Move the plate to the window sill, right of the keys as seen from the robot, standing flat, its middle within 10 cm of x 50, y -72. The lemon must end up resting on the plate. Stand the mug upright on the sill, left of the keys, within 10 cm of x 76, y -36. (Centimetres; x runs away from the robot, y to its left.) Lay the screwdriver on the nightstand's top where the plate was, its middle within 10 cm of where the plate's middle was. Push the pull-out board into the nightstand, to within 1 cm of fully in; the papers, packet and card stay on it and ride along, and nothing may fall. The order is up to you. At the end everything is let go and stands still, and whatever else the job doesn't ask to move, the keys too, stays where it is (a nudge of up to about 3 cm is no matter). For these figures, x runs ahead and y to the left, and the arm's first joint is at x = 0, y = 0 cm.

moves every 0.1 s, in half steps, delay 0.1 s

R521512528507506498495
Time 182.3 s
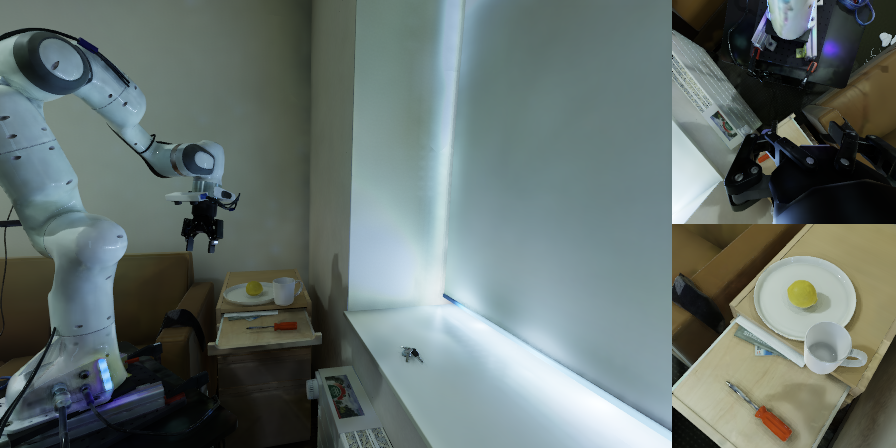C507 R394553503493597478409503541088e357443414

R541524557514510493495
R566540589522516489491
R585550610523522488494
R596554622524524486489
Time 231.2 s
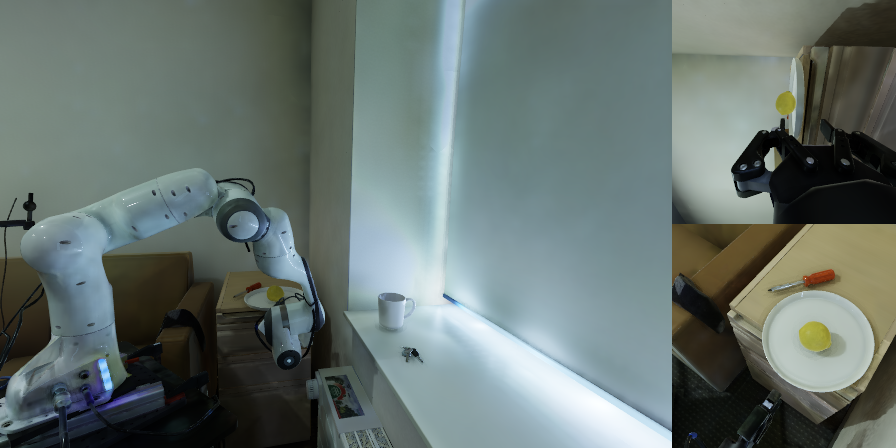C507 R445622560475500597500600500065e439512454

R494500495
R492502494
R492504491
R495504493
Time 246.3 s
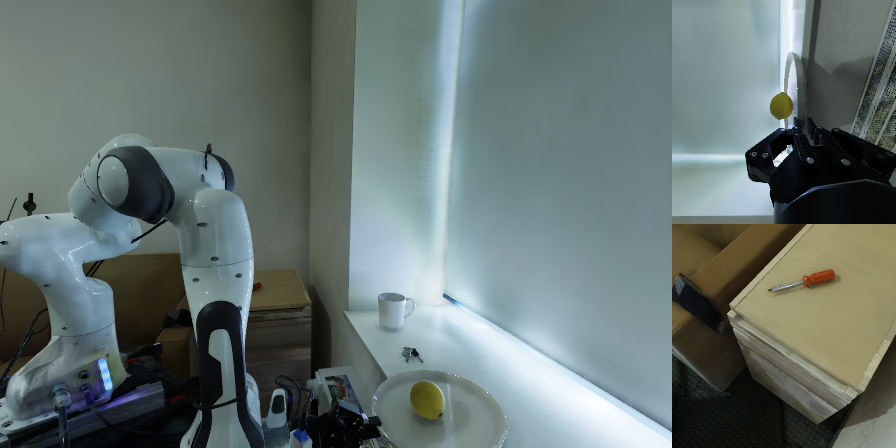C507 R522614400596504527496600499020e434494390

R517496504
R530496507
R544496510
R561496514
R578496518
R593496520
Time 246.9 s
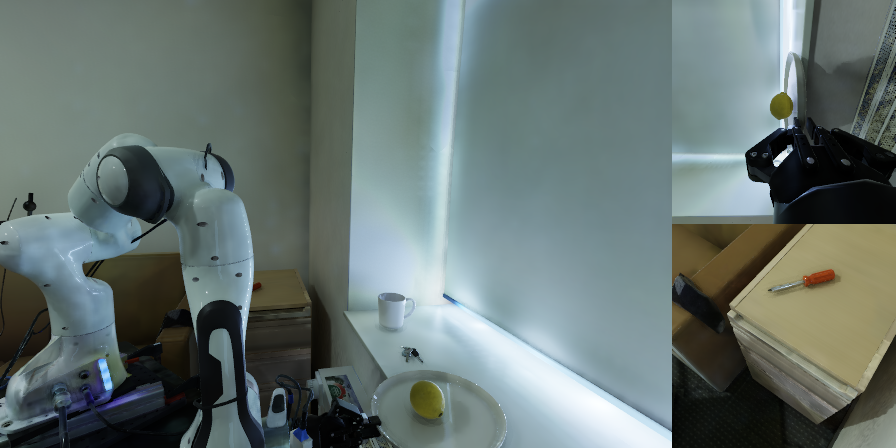C507 R523614401596504528496600499020e434494390

R600498521
R598498519
R592500517
R583502512503504497490
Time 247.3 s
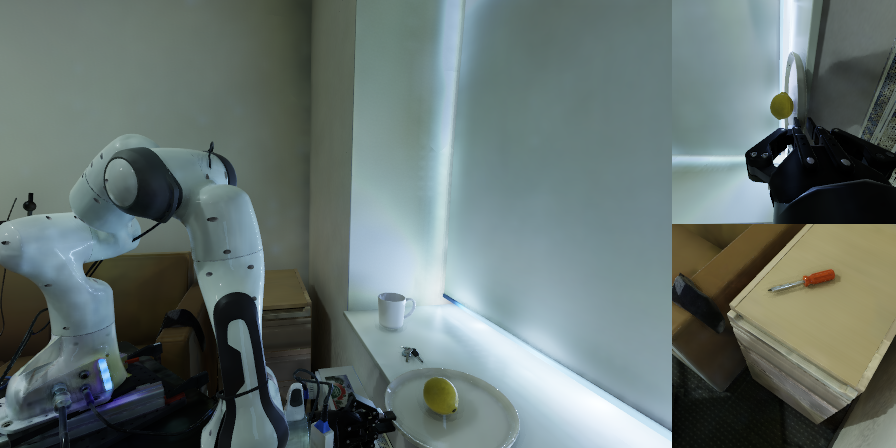C507 R531613404596506529495600497020e435494392

R578502510505506497490
R563504506505506497490
R551506504505506497490
R543506502505504497490
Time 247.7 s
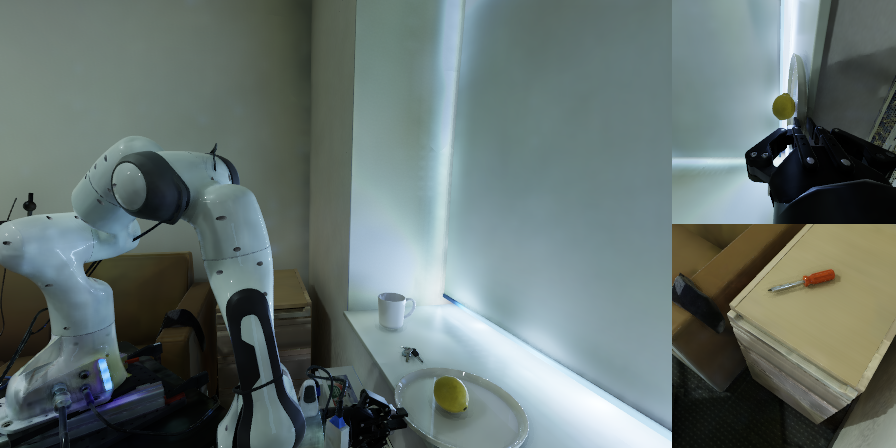C507 R537613405596506529495600497020e436495394

R538506501504504498490
R538506501504504498490
R538506501504504498490
R534506500504504498490
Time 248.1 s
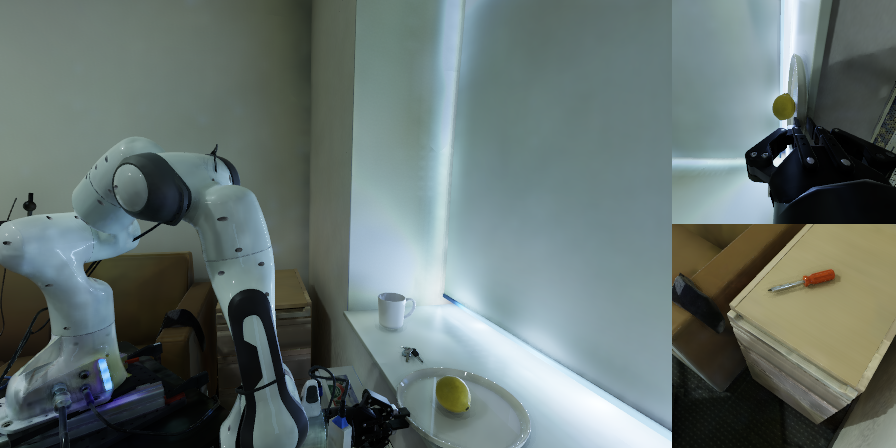C507 R538613405596506529495600498020e436496394

R526506501
R514506499
R507504498
R507504498
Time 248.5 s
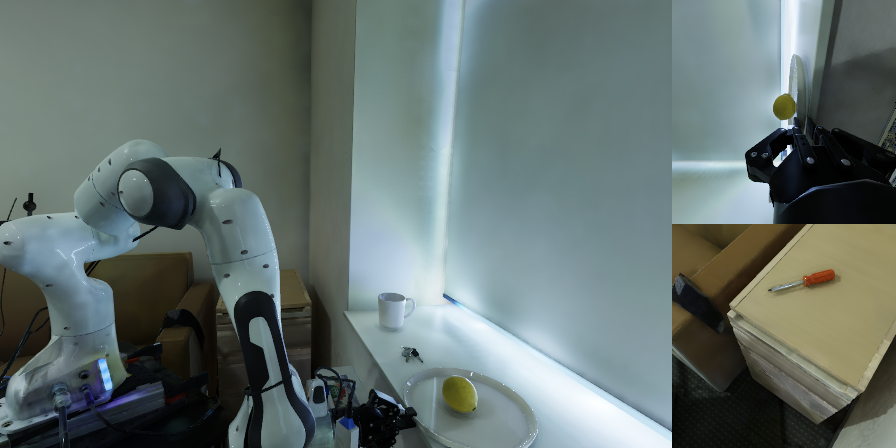C507 R541613406596504528496600499020e437497394

R484500492
R460494485
R439474480500502500514
R414452475500502500511
R405422473500502500540
R410390477498500499536
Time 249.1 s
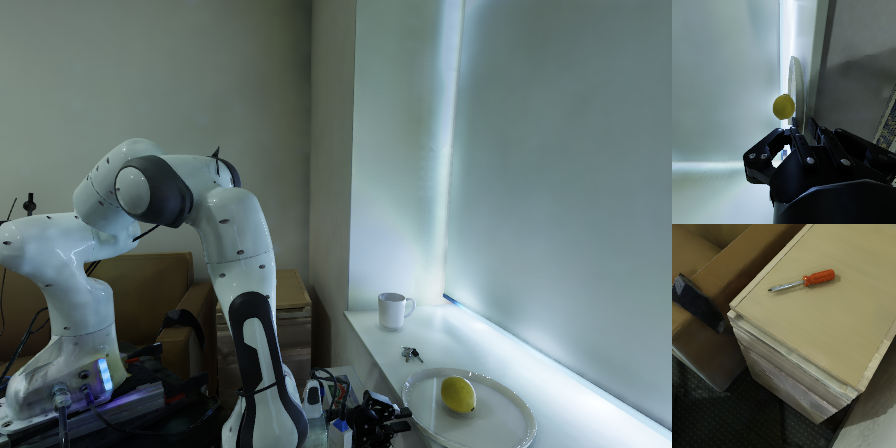C507 R537613404596505526495600500029e436495394

R423370486497498497540
R433364493497496497540
R445394501497496497540
R452426504498496499531
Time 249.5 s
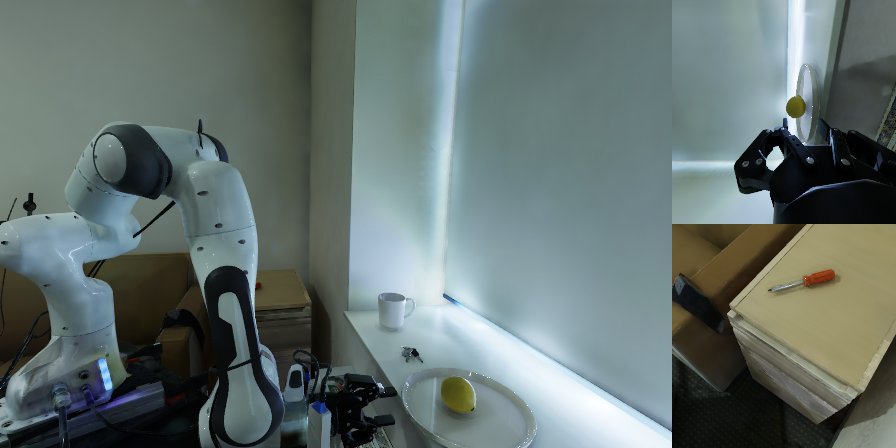C507 R530601401597504525496600500062e430485393

R462454505500496500522
R468472504500496500512
R473476501
R476476501
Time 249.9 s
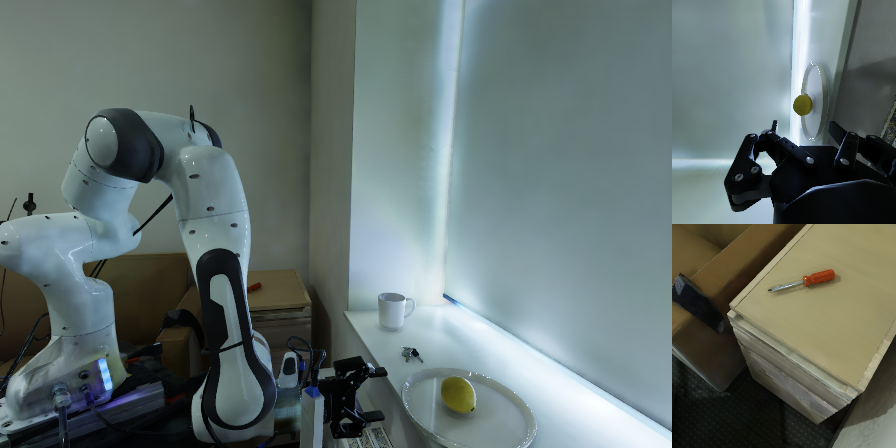C507 R528597401597504525495600500089e427480394

R478474498
R486476498
R490482499
R496490502
